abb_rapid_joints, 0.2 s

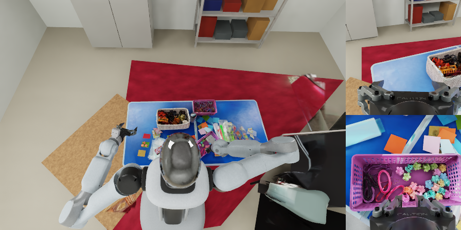R joints 31 22 -112 123 89 -26 32, 299 -263 73, 26 5 -96, 56 -82 11, 27. L joints 102 -39 -54 -126 -51 32 2, 417 316 242, 77 -24 -59, -30 -95 -1, 101. Camera -117 35 1432, 46 -2 -89, 0 -100 2
T_ROB_R: MoveAbsJ [31.0,21.8,-112.2,123.0,89.3,-25.8,32.2], vmax, fine, tool0;
T_ROB_R: g_MoveTo 27.4;
T_ROB_L: MoveAbsJ [101.7,-38.9,-53.7,-126.5,-51.1,32.3,2.1], vmax, fine, tool0;
T_ROB_L: g_MoveTo 101.0;

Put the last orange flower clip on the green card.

T_ROB_R: MoveAbsJ [29.4,23.6,-112.1,121.1,89.4,-24.2,31.7], vmax, fine, tool0;
T_ROB_R: g_MoveTo 26.5;
